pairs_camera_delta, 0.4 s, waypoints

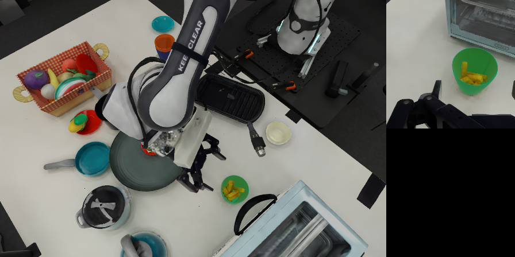R 67 124 666, 72 55 43, -40 83 -39, 88. Camera 769, 0 -45 -89

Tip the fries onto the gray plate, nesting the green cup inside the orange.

position x=-1 y=+5 z=-4 rotation rx=-2.6 ry=+1.8 rz=-1.0 grip=-1
